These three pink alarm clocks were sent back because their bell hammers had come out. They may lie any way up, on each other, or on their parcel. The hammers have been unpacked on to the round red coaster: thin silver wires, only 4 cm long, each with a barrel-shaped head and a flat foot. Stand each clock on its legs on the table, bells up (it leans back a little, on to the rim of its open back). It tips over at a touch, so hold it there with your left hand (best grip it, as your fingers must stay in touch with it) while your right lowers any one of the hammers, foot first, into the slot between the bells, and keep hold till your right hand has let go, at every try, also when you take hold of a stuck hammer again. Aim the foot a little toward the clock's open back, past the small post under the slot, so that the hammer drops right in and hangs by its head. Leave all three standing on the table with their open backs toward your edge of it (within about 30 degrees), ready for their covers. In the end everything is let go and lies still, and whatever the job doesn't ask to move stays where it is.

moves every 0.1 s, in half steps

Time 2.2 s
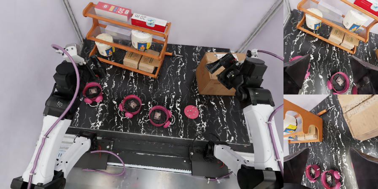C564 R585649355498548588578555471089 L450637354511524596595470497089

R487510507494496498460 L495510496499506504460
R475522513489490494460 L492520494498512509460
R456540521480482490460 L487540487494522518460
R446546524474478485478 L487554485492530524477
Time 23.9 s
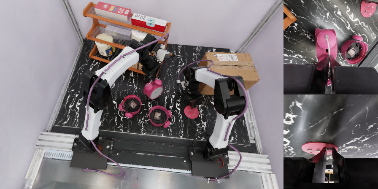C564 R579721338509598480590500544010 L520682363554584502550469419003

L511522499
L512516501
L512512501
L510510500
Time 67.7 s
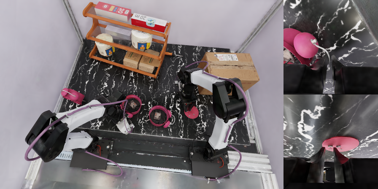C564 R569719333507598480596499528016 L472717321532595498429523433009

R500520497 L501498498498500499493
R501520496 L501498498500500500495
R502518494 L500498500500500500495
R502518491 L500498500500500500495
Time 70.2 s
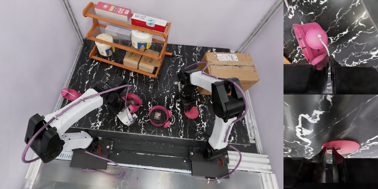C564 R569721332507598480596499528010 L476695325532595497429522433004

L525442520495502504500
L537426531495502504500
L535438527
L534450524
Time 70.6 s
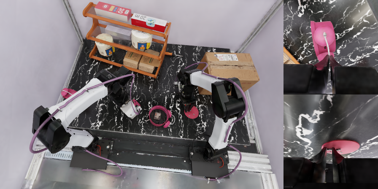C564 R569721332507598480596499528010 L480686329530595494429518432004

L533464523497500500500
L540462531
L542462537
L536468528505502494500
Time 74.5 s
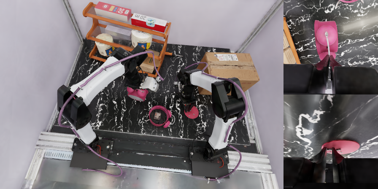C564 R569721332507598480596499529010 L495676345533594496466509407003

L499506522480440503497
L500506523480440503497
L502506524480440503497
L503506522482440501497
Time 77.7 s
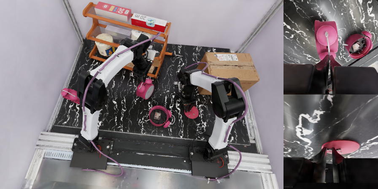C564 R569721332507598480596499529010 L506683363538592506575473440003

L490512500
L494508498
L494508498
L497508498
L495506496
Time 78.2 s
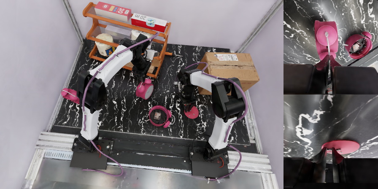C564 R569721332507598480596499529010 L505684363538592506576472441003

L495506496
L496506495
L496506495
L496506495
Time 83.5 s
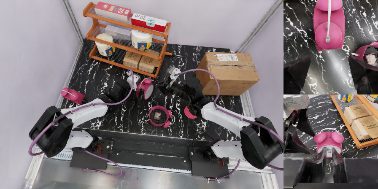C564 R519674351421518558559501580010 L497699348557557559579481442085

R501494498
hold
R501504498
R501506498
R501506498
R501506498
R501506498
R501506498
R501506498
R501506498
R501506498
R501506498
R501506498
R501504498
R501504498
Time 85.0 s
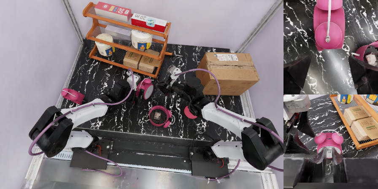C564 R519673351421517558559501580010 L496699348557558559579481442085

R483512512
R466520524501500498492
R450526535
R443526542504498501492
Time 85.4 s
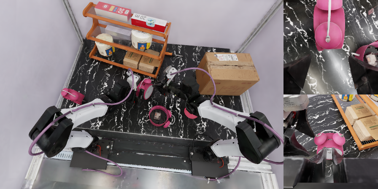C564 R515677353420520557558502581009 L496699348557558559579481442085

R458512531506500502492
R474494523509502505492 L510508510
R486484515509502505492 L518514516502498501500
R489482511509500505492 L523520523
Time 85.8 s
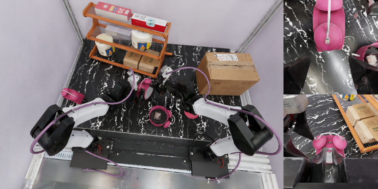C564 R512679356420520557559501581009 L498700349556559558579481442085

R490486510508500503492 L520514520
R490490510508500503492 L517506523505498496500
R491494508 L517498523508498493500
R494500505 L519500525508498493500
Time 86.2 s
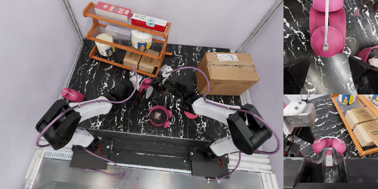C564 R511677357420517558558500581009 L499703350556559558579481442085

L517504523506498495500
L517504523505498496500
L520502523505498496500
L517500521505498496500
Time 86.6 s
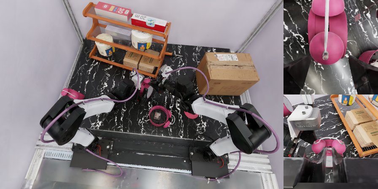C564 R511677357420516558559500581009 L501704352556559558579481442085

L512498514505498496500
L507498510505498496500
L505496509505498496500
L505498509504498495500
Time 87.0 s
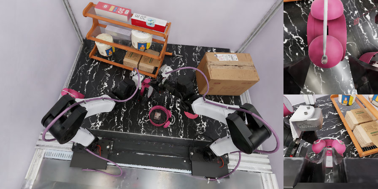C564 R511677357420516558559500581009 L502704353556559558579482442085

L504500508
L502502507
L500502503
hold
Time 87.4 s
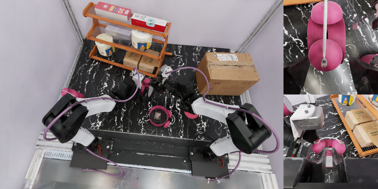C564 R511677357420516558559499581009 L503704354557556560579481442085

L496504499
L497506498
L497506498
L495506496
L495506496
L495506496
L495506496
L495506496
L495506496
L495506496
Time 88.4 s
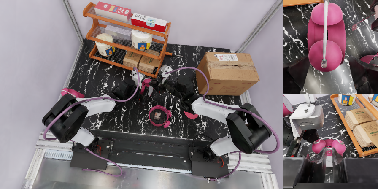C564 R511677357420516558559499581010 L503704354557556560579481442085

L497506498
L497504498
hold
hold
hold
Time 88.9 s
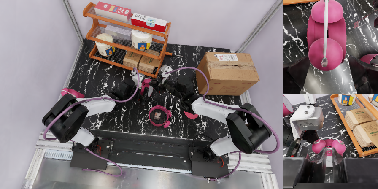C564 R511677357420516558559499581010 L503704354557556560579481442085

hold
L500500500499500502460
L500500500499500502460
L500500500500500503460
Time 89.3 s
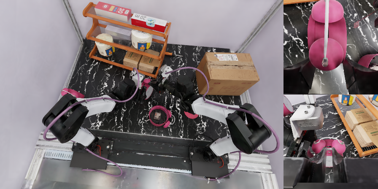C564 R511677357420517558559499581010 L502704354557557559579481442057

L500500500502500501460
L499500502502500501460
L500500500500500500460
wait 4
R493504502500502500492
R488508506502504501492
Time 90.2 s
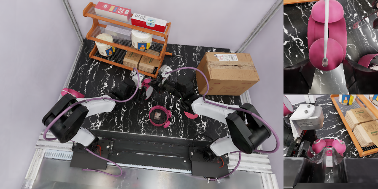C564 R510678357420517558559500581010 L503704354557557559579481442057

R483512509503506500492
R480508513506508502492
R487492513509508505492
R489484517511508506492
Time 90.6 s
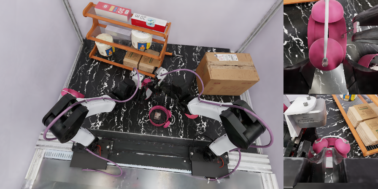C564 R508682357421519559560499580010 L503704354557557559579481442057

R492486517509508505492
R491488518508506506492
R489490517508504506492
R489494517506504505492
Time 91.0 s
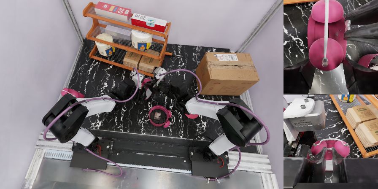C564 R506683359422518560561498579010 L503704354557557559579481442057

R491496515506504505492
R494494511505504504492
R498494509505502504492
R501492506
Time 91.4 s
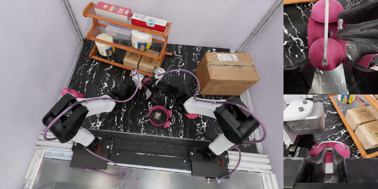C564 R505683360422517561561498579010 L503704354557557559579481442057

R501492506
R502492504
R502492504
R502492504
R502492504
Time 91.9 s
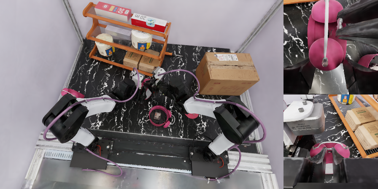C564 R505683360422516561561497579010 L503704354557557559579481442057

R502494504
R502496504
R502500501
hold
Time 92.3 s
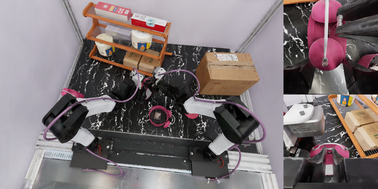C564 R505682360422515561562497579010 L503704354557557559579481442057

hold
R503504500
R503504500
hold
hold
R500504497
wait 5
R501508498
R503514500
R504520498
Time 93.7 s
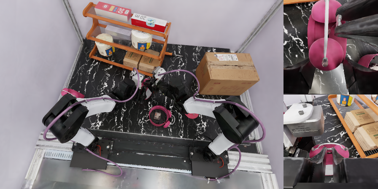C564 R505683360422515561562497579010 L503704354557557559579481442057

R502522497
R502522494
R504518495
R504514495
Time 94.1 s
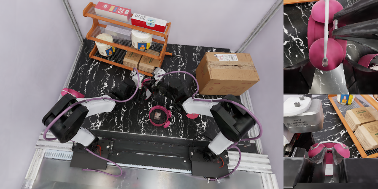C564 R505685361422515561562497579010 L503704354557557559579481442057

R504512495
R502510494
R502510494
R502510494
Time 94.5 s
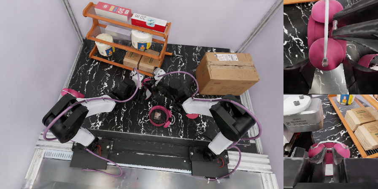C564 R505685361422514561562497579010 L503704354557557559579481442057

R501512496
R501512496
R500512497
R500510497
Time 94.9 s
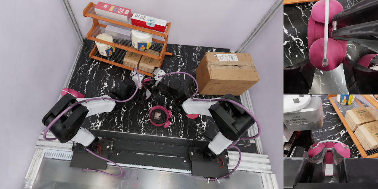C564 R505686361422514562562497579010 L503704354557557559579481442057

R501510498
R500510500
R499512502
R497512500
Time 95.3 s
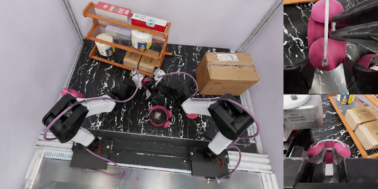C564 R504687361422514561562497579010 L503704354557557559579481442057

R496514502
R494514501
R496510502
R497510500
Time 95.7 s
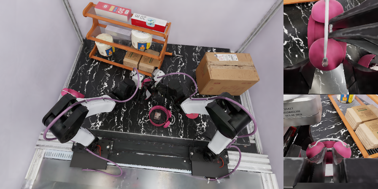C564 R504688361422514561562497579010 L503704354557557559579481442057

hold
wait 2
R500502500498502499514
R500502500498502499509
R500502500498500499507
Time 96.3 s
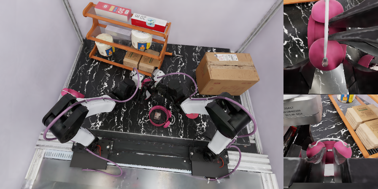C564 R504688361422514561562497579013 L503704354557557560579481442057

hold
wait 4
R510492493
R519484485
R532474474
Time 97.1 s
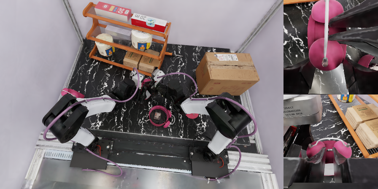C564 R505689360423516561562498578014 L503704354557557560579481442057

R541464463
R539454462
R537450468
R524466478
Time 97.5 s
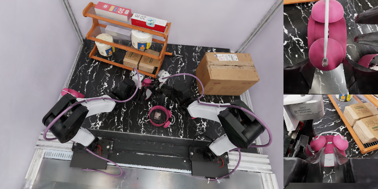C564 R510683356424516563563498577016 L503704354557557560579481442057

R515482484
R507492488
R504492488
R503488490503496502500
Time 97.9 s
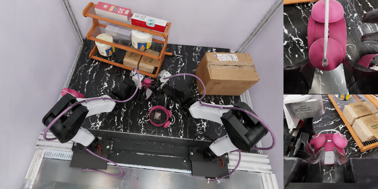C564 R511684355424518563564498577016 L503704354557557560579481442057

R503486490505496504500
R502484491505496504500
R499482494505496504500
R496482499505498504500
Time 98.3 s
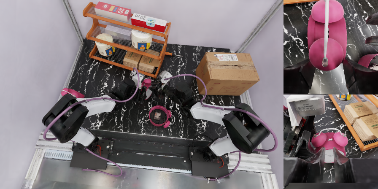C564 R512683354424517562563498578016 L503704354557557560579481442057

R497488500
R498494503
R498494503
R499494502
